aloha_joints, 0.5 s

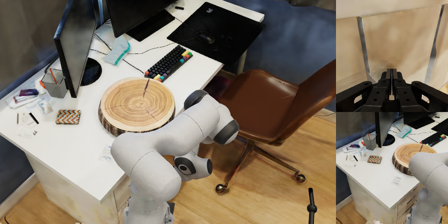R joints -37 86 16 -106 59 146 -123, 337 65 -282, 2 81 -59, -25 -57 -79, 1. Camera -575 -172 1304, 64 11 -76, 18 -98 0
[-0.643, 1.493, 0.274, -1.856, 1.028, 2.540, -2.153, 0.02]

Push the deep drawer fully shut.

[-0.726, 1.453, 0.252, -1.913, 1.013, 2.443, -2.234, 0.49]
